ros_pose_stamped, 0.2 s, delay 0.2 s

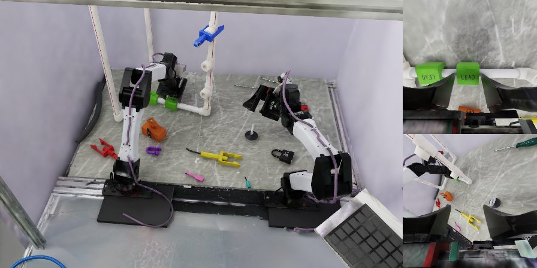R 273 -151 226, 77 54 -35, 27 -77 -58, 87. L 493 208 48, 48 -12 -87, -27 -96 -1, 69. Camera -740 -45 1165, 67 7 -74, 9 -100 -1
right_pose: {position: {x: 0.2728, y: -0.1511, z: 0.2260}, orientation: {x: -0.822, y: 0.023, z: -0.456, w: 0.340}}
right_gripper: {position: 0.0870}
left_pose: {position: {x: 0.4932, y: 0.2081, z: 0.0481}, orientation: {x: 0.958, y: -0.133, z: 0.253, w: 0.028}}
left_gripper: {position: 0.0691}

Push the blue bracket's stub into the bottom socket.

right_pose: {position: {x: 0.2728, y: -0.1511, z: 0.2261}, orientation: {x: -0.822, y: 0.023, z: -0.457, w: 0.340}}
left_pose: {position: {x: 0.4886, y: 0.2087, z: 0.0475}, orientation: {x: 0.960, y: -0.134, z: 0.243, w: 0.028}}
left_gripper: {position: 0.0706}
